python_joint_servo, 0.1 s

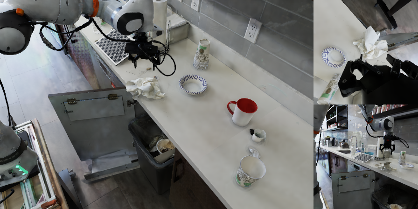R joints 0 22 3 -94 -2 117 -43, 662 31 155, -1 -1 -100, -72 69 0, 88. Camera 249 -712 832, 37 56 -74, 84 -54 1
arm.servo_j([0.009, 0.388, 0.048, -1.647, -0.030, 2.037, -0.746])
arm.gripper.move(0.088)

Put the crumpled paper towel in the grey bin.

arm.servo_j([0.004, 0.402, 0.055, -1.629, -0.019, 2.039, -0.757])
